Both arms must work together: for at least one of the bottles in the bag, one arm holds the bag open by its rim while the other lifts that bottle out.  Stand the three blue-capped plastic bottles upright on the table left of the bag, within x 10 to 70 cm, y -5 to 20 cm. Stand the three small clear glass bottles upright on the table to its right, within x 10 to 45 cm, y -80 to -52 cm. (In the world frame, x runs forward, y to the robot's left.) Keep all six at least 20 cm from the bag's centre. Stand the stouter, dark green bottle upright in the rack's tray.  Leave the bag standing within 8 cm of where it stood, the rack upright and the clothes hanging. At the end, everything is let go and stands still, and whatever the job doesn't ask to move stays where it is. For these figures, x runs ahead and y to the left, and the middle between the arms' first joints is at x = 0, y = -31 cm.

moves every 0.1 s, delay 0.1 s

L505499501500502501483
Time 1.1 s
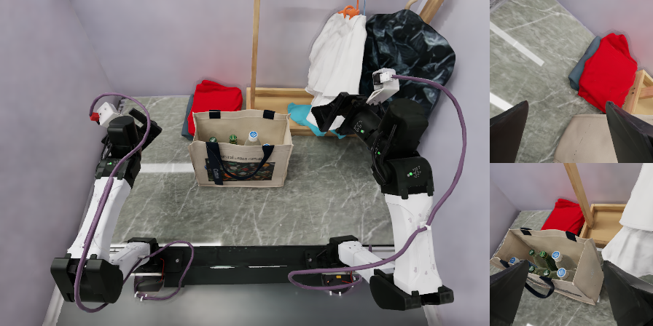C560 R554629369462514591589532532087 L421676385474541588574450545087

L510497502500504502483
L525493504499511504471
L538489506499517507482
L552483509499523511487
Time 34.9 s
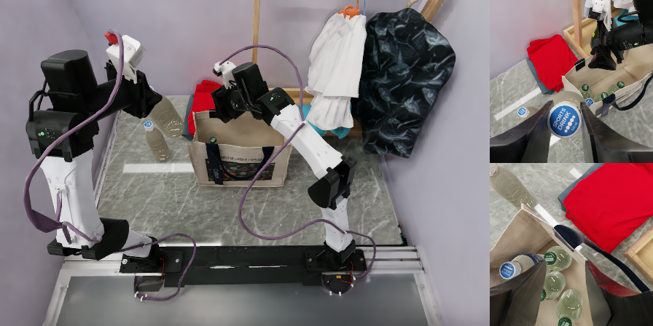C560 R479670395433556548562507578047 L444626368542540582588503453031

R472548483499478495500 L451563527493475502490
R474558498502480496500 L453561530497476502490
R478559504504483496500 L455556532502476503490
R480557505505486496500 L456553533505476503490
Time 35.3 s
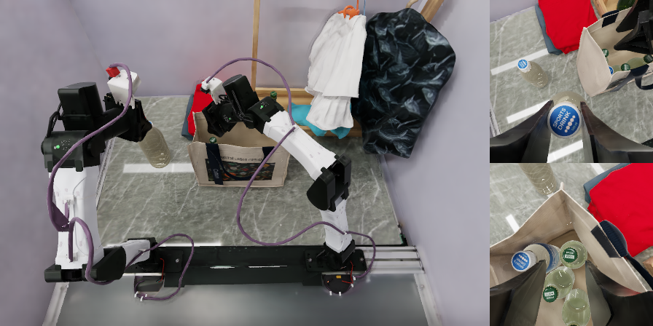C560 R475682393429559538550505586047 L434649367527554580595498469031

R484544503505489497500 L456550535509477503490
R487531502505491499500 L455550538510476503490
R488517500504493501500 L457545541512477504490
R489510499502494501500 L460538543514478504490
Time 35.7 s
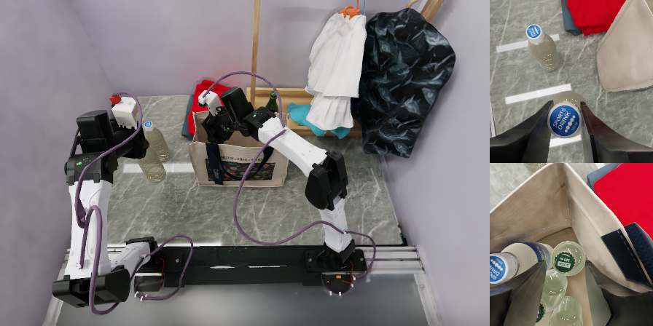C560 R473693394429560536545500589047 L425673369513557581599498486031

R491507498501495501500 L466530541515481504490
R492506497500495500500 L469523538515482504490
R492507497500496500500 L475517531513484503490
R493508496499496500500 L480515525511486503490
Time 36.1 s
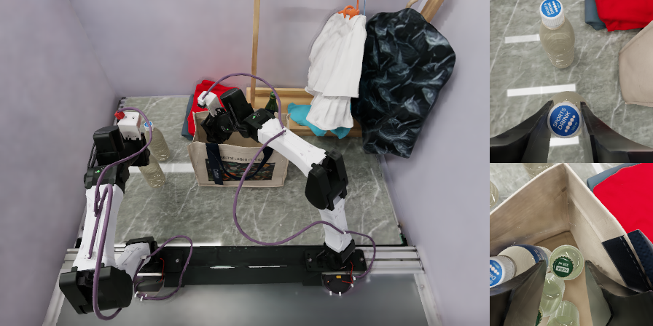C560 R473693394428559536544499590047 L420689374503556583600499497031

R493507497499497500500 L484511519508488502490
R495508497 L488509514505491501490
R497507499 L489500514505492502490
R499503500 L489494515506493502490
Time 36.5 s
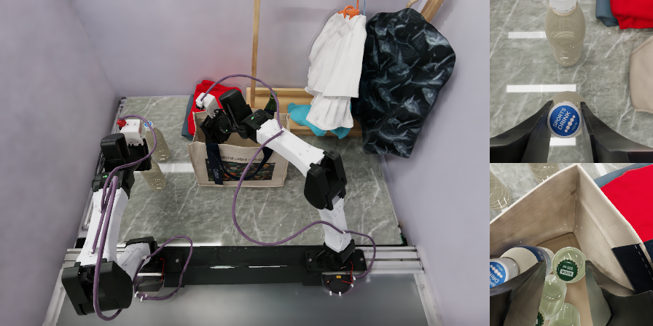C560 R471695393427559533541500591047 L419696374500557583600497502031

L489492516506494503490
R501498501 L489492516506494503490
R501498501 L489492515506494503490
R501498501 L489492515506494503490
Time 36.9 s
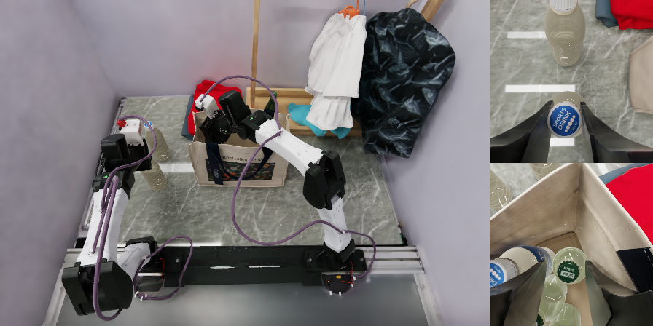C560 R471695393427560533541500591047 L419696374499556583600497503031

R501498501 L490493515506495503490
R501498500 L492495513504496502490
R501498500 L495497510503498502490
R501498500 L498497505
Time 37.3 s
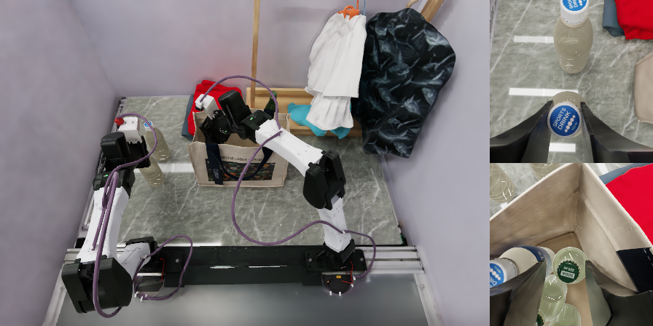C560 R471695393427560533541500591047 L416695377494553584600499507031

R500498500 L500496502
R501498500 L501497501
hold
R501498500
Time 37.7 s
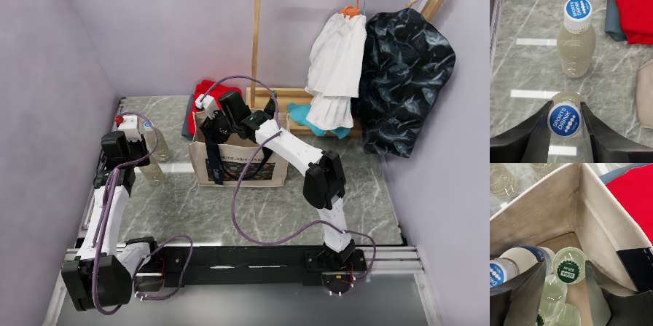C560 R471695393427560533541500591047 L416694378494552585600500508031

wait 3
R502505500
R503511500
R503521500
R503524500
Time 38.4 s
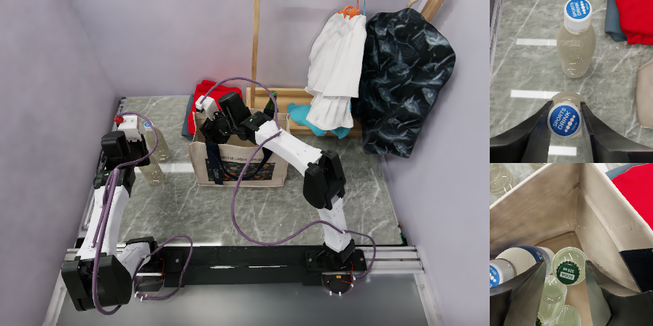C560 R471700393427561532541501591047 L416694378494552585600500508031

R502518501
R501512503
R500503504503500502500
R501502502
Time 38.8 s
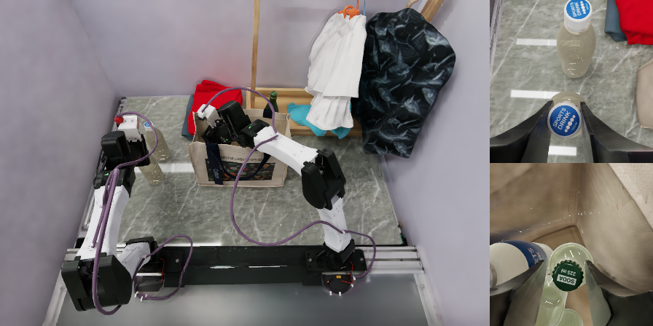C560 R471706393427560533541501591047 L416694378494552585600500508031

R503501500501500500493 L500500499500500500526
R503501500500500500493 L500500499500500500526
R504501499500500499495 L500500499500500500525
R504501499 L501509496496500499500
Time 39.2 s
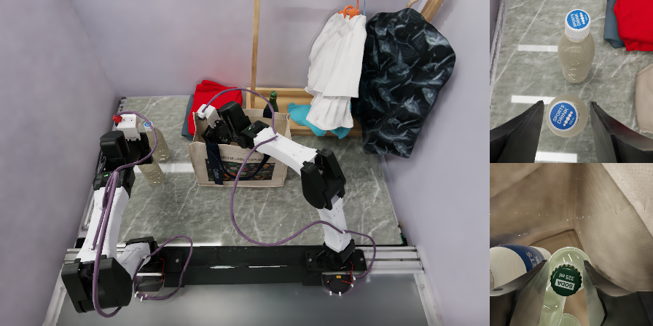C560 R471706393426559533541500591041 L416689379493544589600500508055

R504501498 L501520495491500498500
R504501499 L501522495490500498500
R504501499 L501520494491500498500
R503501498500500499460 L501515494493500499500
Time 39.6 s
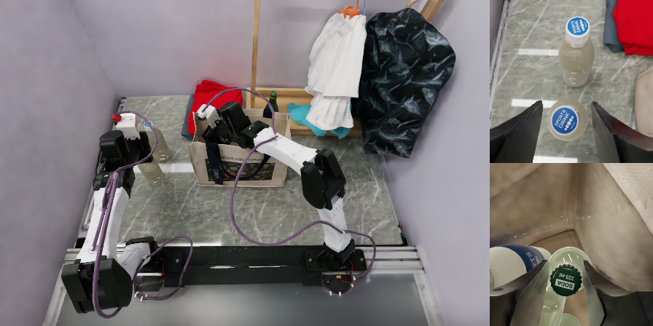C560 R471706393426559533541500591041 L416692379493548587600500508055

R503501498500500499460 L501508495496500499500
R502501497499499499471 L501504497
R503501498499500499471 L500502498
R502501498499500499471
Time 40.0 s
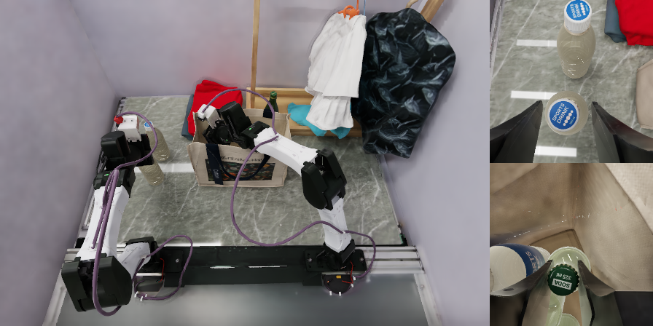C560 R471706393426559534541500591029 L416694378494552585600500508055

R501496497
R502491498500501499490
R502483498
R503476499501502499490
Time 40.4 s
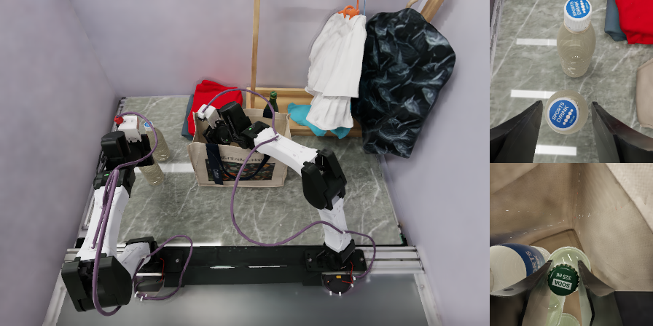C560 R471706393427559533541500591029 L416694378494552585600500508055

R502476501
R500476502502502501490
R498476503503502503490
R496476504504502503490
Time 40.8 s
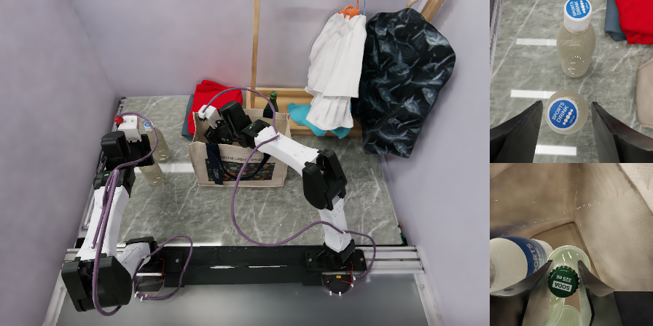C560 R473706392429563532542501591029 L416694378494552585600500508055

R496476504504502504490
R496476504504502504490
R496476504504501504490
R495477504504501504490
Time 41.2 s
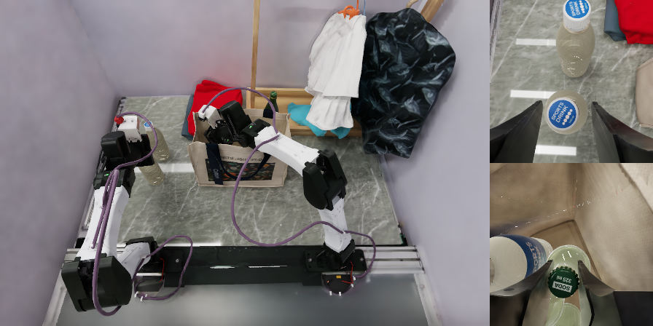C560 R473706392430564533543500590029 L416694378494552585600499507055

R494477505505500505490
R492478505505500506490
R492479505505500506490
R492479505505500506490
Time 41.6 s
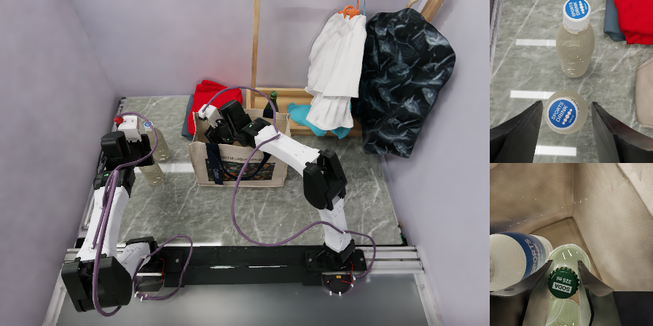C560 R474706392431565533543500590029 L416694378494551586600499507055

R492480505505500506490
R493483505504500506490
R494489505503500505490
R495495505502500503490
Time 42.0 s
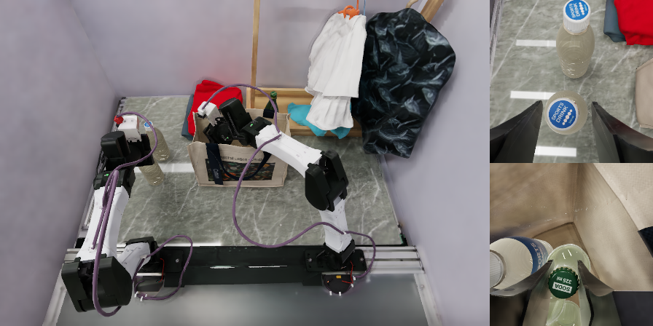C560 R473701392429561535544499590029 L416693378494551586600499507055

R497500503
R498503502
R499504501
R499505500
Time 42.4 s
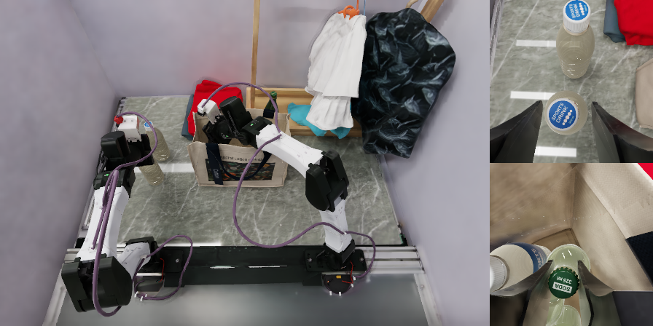C560 R472700393428559536544498590029 L416694378494551586600499507055

R500505500
R500505500
R500505500
R500505500
R500505500
R500505500
R500499500 L500494500
R501493500501501500490 L500487500500499500500
R503475499502503500490 L494469499499496500500
R506460498503505500490 L487451497498492499500
R514438496505508501490 L473433495497487499500
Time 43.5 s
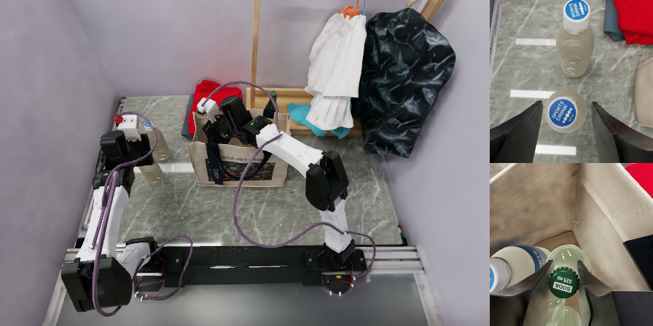C560 R471696393427558536544499590028 L416688378494551586600499508055

R522423494506510502490 L462432490494484499500
R537416491506514502490 L455444484489481498500
R549412488505516501490 L456455480487482498500
R560416486504518501490 L466468480487485497500
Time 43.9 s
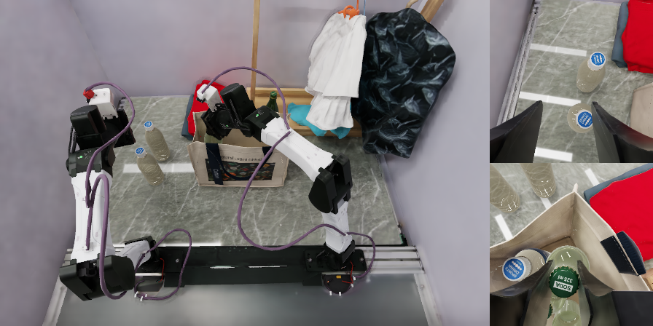C560 R475676392428553544550496587028 L405663379482549585598498522055

R566426483501519500490 L472476480488487497500
R572439482499520499490 L481487483489490498500
R576449483496521498490 L486493485491492498500
R578456483496521498490 L491500488492494498500
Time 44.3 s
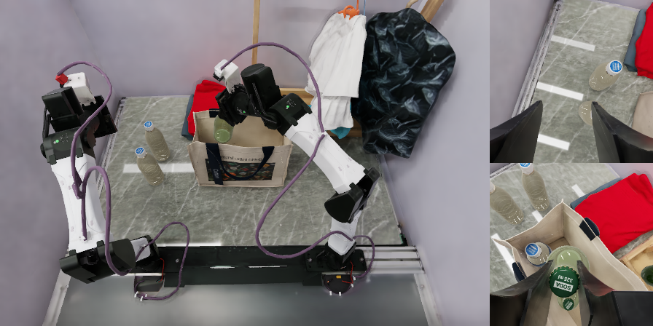C560 R492648386431546557562496578028 L398655376475555580595498531055

R577458482496521499490 L493502490494495499500
R578460479497521500490 L494500493496496500500
R578460476498522501490 L495499494497496500500
R579466473498522502490 L494498495498496500500
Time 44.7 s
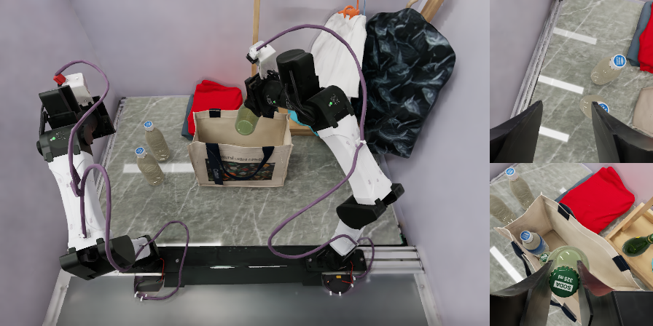C560 R510633381438543566573498569028 L398656375475558578595498532055

R580472471497523502490 L494498496498496500500
R582487468494524501490 L495497497499497501500
R582500467491525501490 L496499498
R580521468487525499490 L498500499
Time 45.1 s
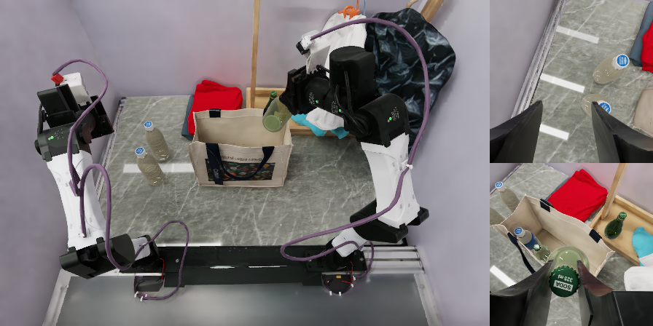C560 R533620370449537578584503554028 L397656374473558576594499534055

R577537470484526498490
R572558480481526495490
R566570489480525494490
R561577501481524494490
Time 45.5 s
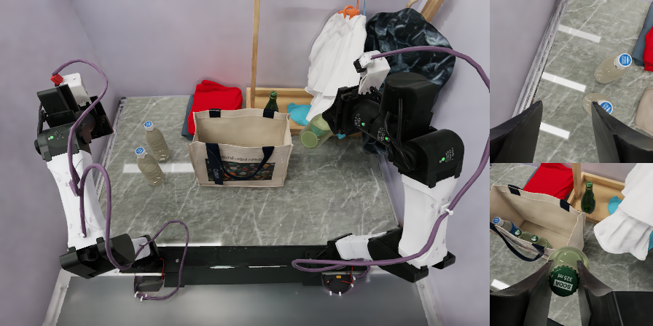C560 R557627358470543585595507531028 L396656373472559576594499535055

R558579508483522494490
R555575513488520495490
R555570517492518494490
R555567518495517494490
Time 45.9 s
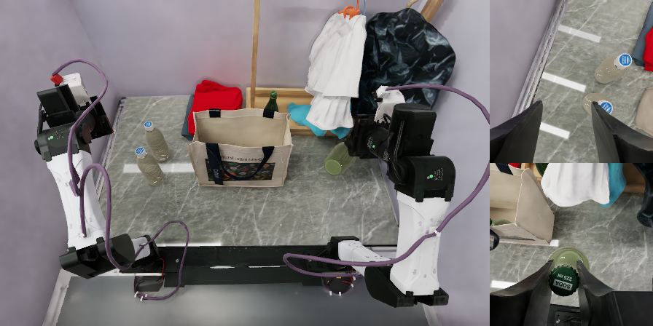C560 R576649355493556582600507504028 L396656373472559576594499535055

R556566518496517494490
R556566518498516494490
R558566517498516494490
R557565515499516494490
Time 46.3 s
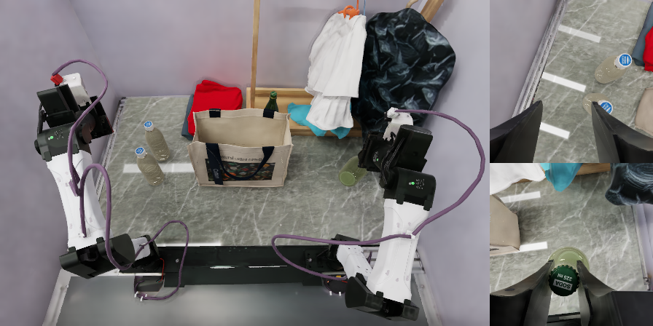C560 R592668356512558581599503483028 L396656373472559576594499535055

R557563514499515495490
R552559513500514495490
R547556511501513496490
R537552509501512496490
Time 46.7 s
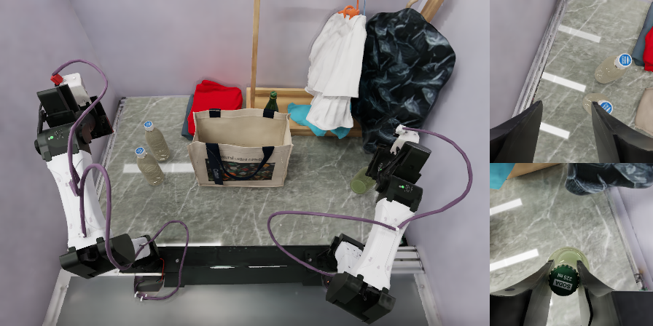C560 R608687358528557577594501466028 L396656373472559576594499535055

R530549507500511497490
R521544504499510498490
R517541500498511500490
R513536497497510501490
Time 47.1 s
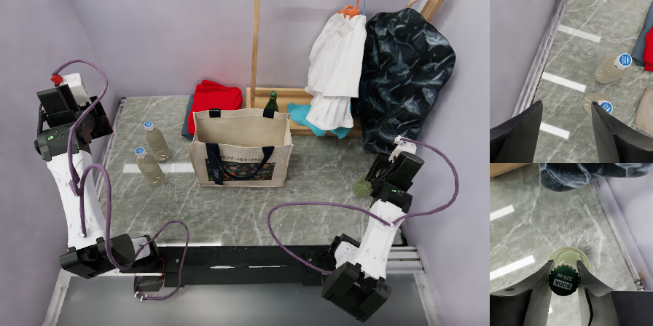C560 R612697360532556577592500462028 L396656373472559576594499535055

R509533494496509502490
R508526494496507501490
R507521495496506501490
R507518495496505501490
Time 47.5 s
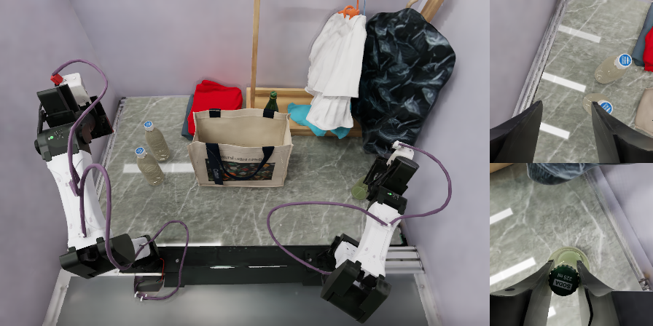C560 R612701359534556576591501459028 L396656373472559576594499535055

R506517496495505501490
R506518495495505501490
R506519495494505501490
R506518494495505501490
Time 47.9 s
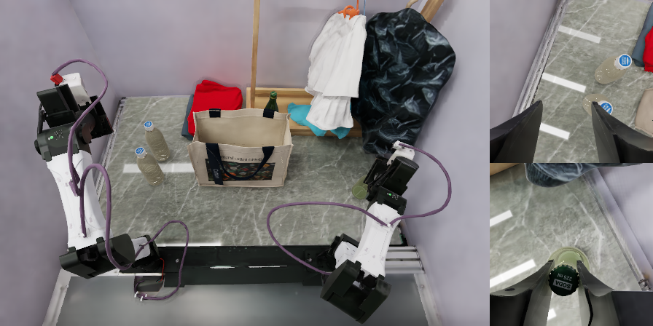C560 R613701359536555575590500457028 L396656374472558576594499535055

R504515496495503502490
R502510497497502501490
R500503500
hold
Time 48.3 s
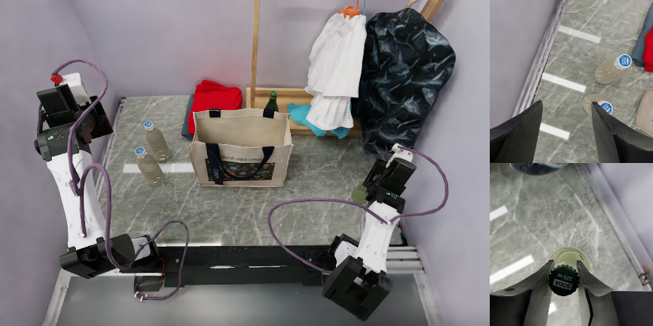C560 R614706358537559572589499454028 L396656374472558576594499535055

hold
hold
hold
R499499500500499500529
R499499500500499500529
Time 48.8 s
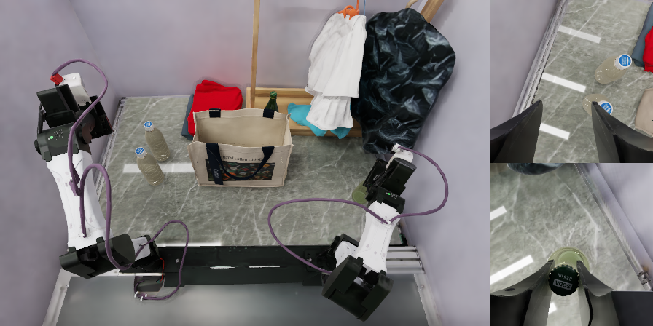C560 R614706358538559571589499454028 L396656374472558576594499535055

R499499500500499500527
R496508495496499503500
R494515492493499505500
R494516491492500505500
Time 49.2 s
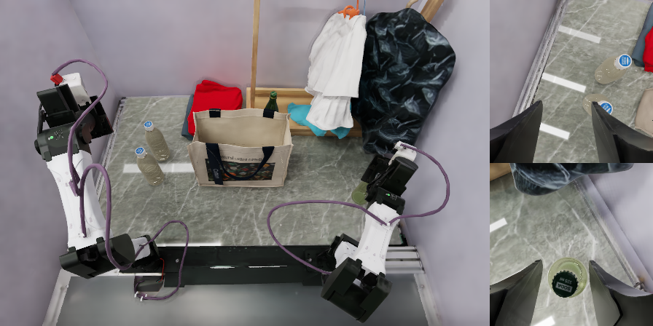C560 R616701360540552575589499454056 L396656374472558576594499535055

R494516492492499505500
R494514492493499505500
R496511493494500504500
R496508495496499503500
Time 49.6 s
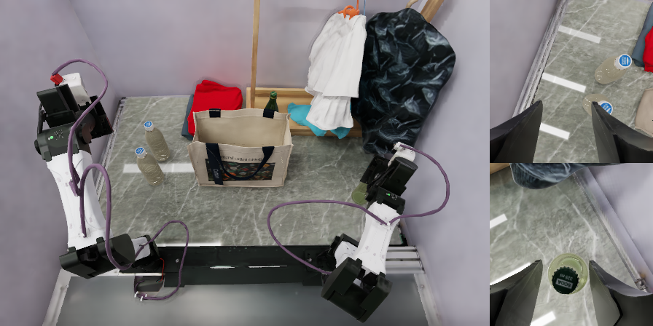C560 R615703359538556573589499454056 L396656374472558576594499535055

R497505497
R499501499
hold
R501493500501498499500
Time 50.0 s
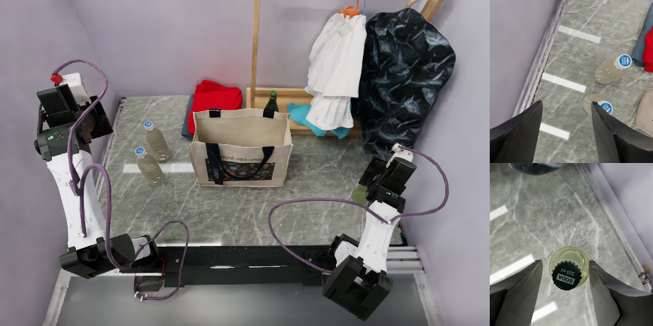C560 R614705358536560572589500455056 L396656374472558576594499535055

R501487500501496498500
R494472502501490496500
R486460503501484495500
R468455504500476496500
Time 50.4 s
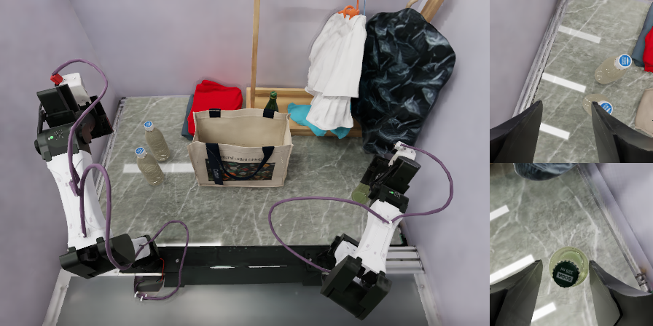C560 R614699359534558574591499459056 L396656374472558576594499535055

R452458503500471497500
R437468501498468499500
R426476500497466500500
R425480499497466501491
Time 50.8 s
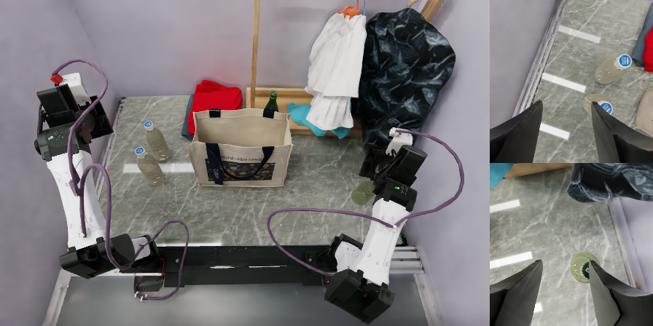C560 R596683362510555583600496491055 L396656374472558576594499535055

R427481498497468502491
R430481497497469502493
R430480497498469502500
R431480498498469502500
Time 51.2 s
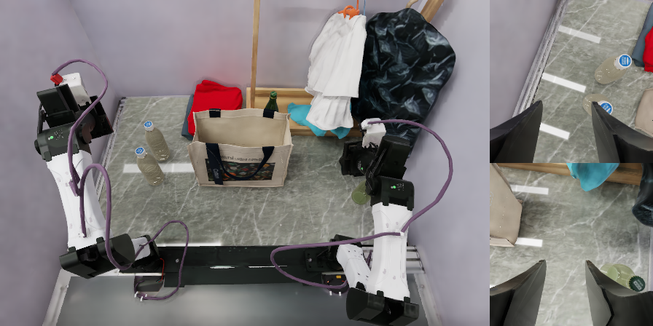C560 R576675361484554583598497521047 L396656374472558576594499535055

R432483500498470502500
R432485502497471502500
R432484504498471501500
R432485510499471502500
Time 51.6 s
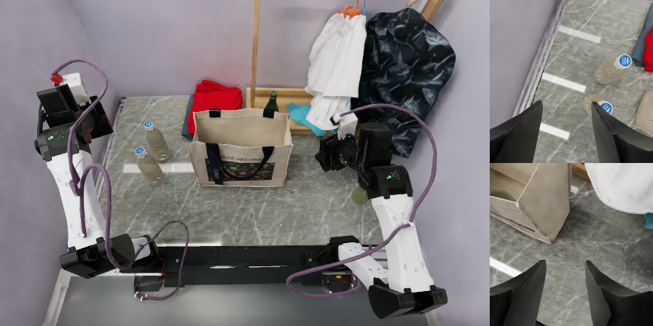C560 R555669362458555572586499551047 L396656374472558576594499535055

R433487516500470502500
R434491523500470502500
R433492528502468502500
R432494531504467503500
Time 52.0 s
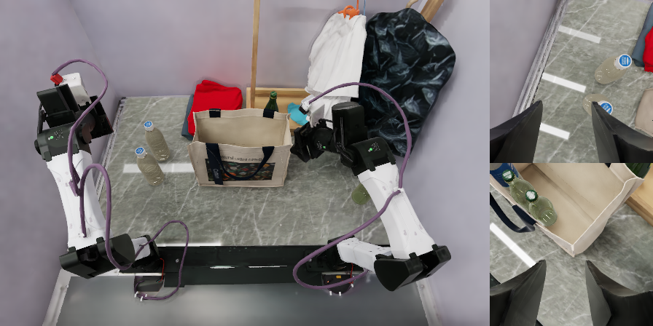C560 R536668369440559554568504573047 L396656374472558576594499535055

R431493530506466505500
R430496529507465506500
R429500527507464507500
R428507523507464507500
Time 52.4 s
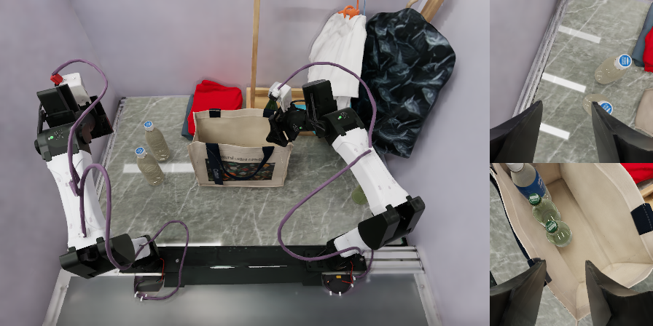C560 R517669381425557533544505590047 L396656374472558576594499535055

R428511517506464507500
R427515507506464507500
R427518498505464508500
R432522483503466506500
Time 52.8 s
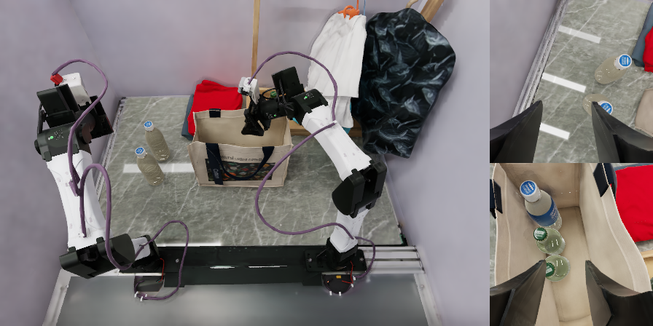C560 R495675389415551511514502599047 L396656374472558576594499535055

R438524473501469506500
R449521471500474505500
R458518472499478504500
R470511480499484504500
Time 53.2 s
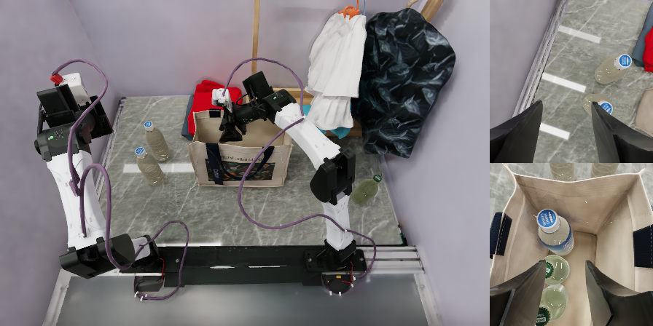C560 R478682384413548489488501599047 L396656374472558576594499535055

R479509485499488503500
R489506487498492502500
R493503488498494502500
R495501488498495502500
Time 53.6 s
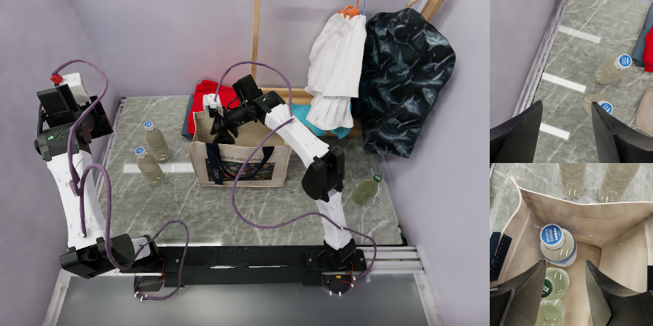C560 R475684383413547484482500598047 L396656374472558576594499535055

R495501488498495501500
R495501489498495501500
R495501489498496501500
R496502490498496501500
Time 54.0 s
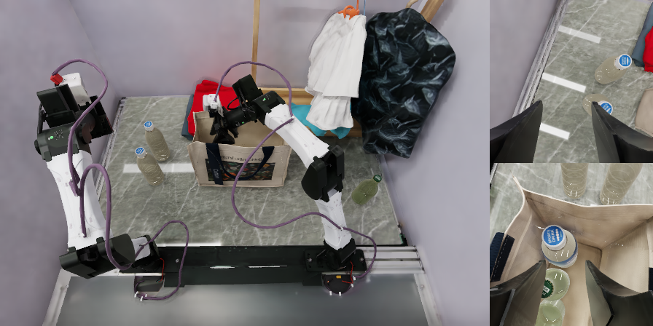C560 R474684382413546482480500598047 L396656374472558576594499535055

R497503492498497500500
R499504496
R501504499
R501504500
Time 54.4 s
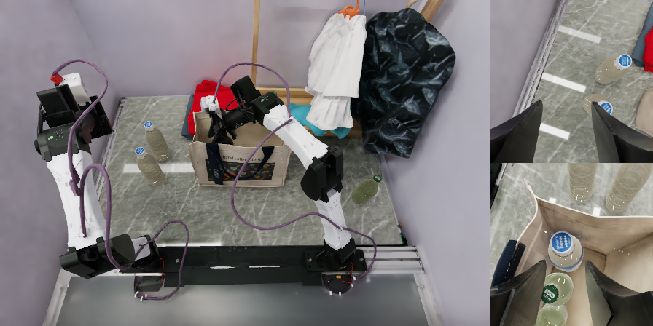C560 R473684380413545479477501597047 L396656374472558576594499535055

R501502501
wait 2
R498503499501499500500
R496507497501496500500
R489516493500493500500
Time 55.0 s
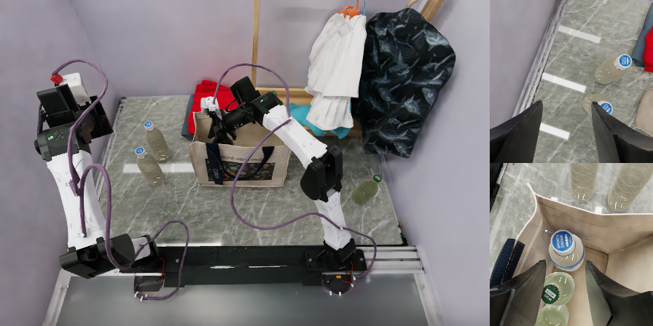C560 R473685380414546479477501597047 L396656374472558576594499535055

R483524490500490500500
R479525489500492500500
R479522488501494501500
R483513491501497502500
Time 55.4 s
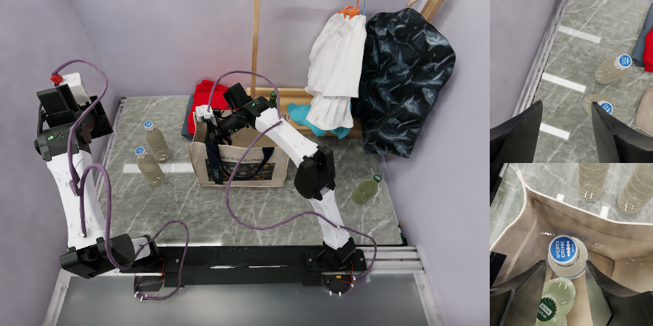C560 R468694376417547471469504595047 L396656374472558576594499535055

R485509495502499503500
R488505499502500503500
R490504498
R493501498501500501493
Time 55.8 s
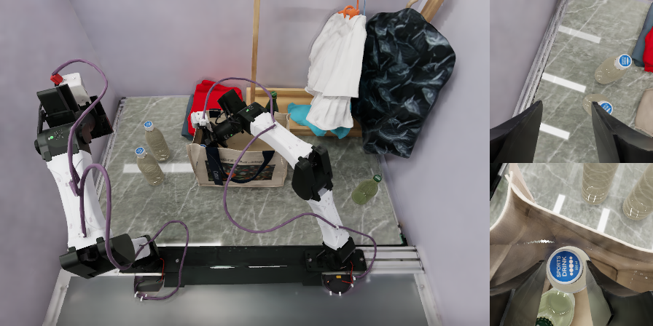C560 R465696376416546470467501594047 L396656374472558576594499535055

R495501498500501500493
R497501499500501500495
R498501499
R498501499
